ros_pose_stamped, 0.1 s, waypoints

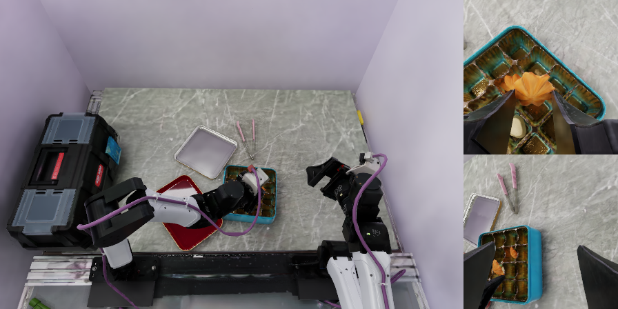R 221 -280 216, 92 6 -38, -14 -86 -49, 89. L 220 -100 99, 57 -73 -37, -78 -62 1, 41. Camera -172 13 979, 52 -3 -86, -1 -100 3
right_pose: {position: {x: 0.2213, y: -0.2802, z: 0.2157}, orientation: {x: -0.807, y: 0.201, z: -0.528, w: 0.170}}
right_gripper: {position: 0.0894}
left_pose: {position: {x: 0.2204, y: -0.0996, z: 0.0994}, orientation: {x: 0.749, y: -0.356, z: 0.501, w: 0.248}}
left_gripper: {position: 0.0408}

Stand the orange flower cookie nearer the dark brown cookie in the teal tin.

right_pose: {position: {x: 0.2204, y: -0.2801, z: 0.2160}, orientation: {x: -0.807, y: 0.201, z: -0.529, w: 0.170}}
left_pose: {position: {x: 0.2184, y: -0.0975, z: 0.0753}, orientation: {x: 0.760, y: -0.366, z: 0.484, w: 0.234}}
left_gripper: {position: 0.0000}
